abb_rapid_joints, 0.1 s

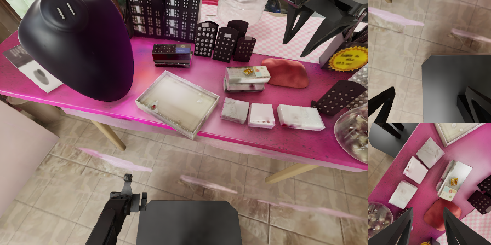R joints -108 43 107 -92 -89 71 67, 506 -192 182, -7 13 -99, 89 46 0, 43. L joints -19 -7 0 70 6 -2 -35, 284 250 -398, 27 0 -96, -1 -100 0, 99. Torso joints 11. Base. Camera 217 26 381, 50 0 -87, 0 -100 0
T_ROB_R: MoveAbsJ [-107.9,43.5,107.1,-91.7,-88.7,71.1,66.6], vmax, fine, tool0;
T_ROB_R: g_MoveTo 43.0;
T_ROB_L: MoveAbsJ [-19.3,-6.6,-0.2,69.9,5.7,-2.4,-35.3], vmax, fine, tool0;
T_ROB_L: g_MoveTo 99.3;
Set_torso [11.0];
Set_base [0.0,0.0,0.0];

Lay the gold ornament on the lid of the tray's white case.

Stop;
